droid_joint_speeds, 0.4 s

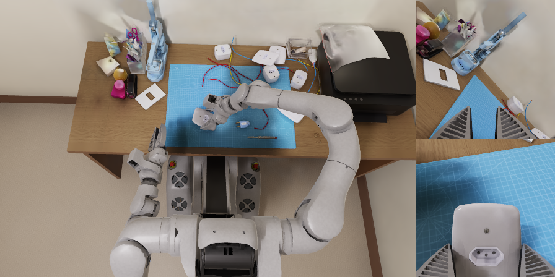R joints 11 -29 -119 -93 77 -33 16, 519 50 36, 11 45 -89, 98 -22 1, 84. L joints 144 2 -9 -151 -59 16 11, 416 236 161, 96 -6 -28, 17 -66 73, 31. Camera -15 55 1252, 34 -1 -94, 1 -100 2

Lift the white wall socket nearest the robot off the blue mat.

[0.11, -0.02, 0.03, -0.06, 0.06, -0.07, 0.03, 0.35, -0.18, 0.27, 0.04, 0.20, 0.55, -0.05, -0.13, 0.73]
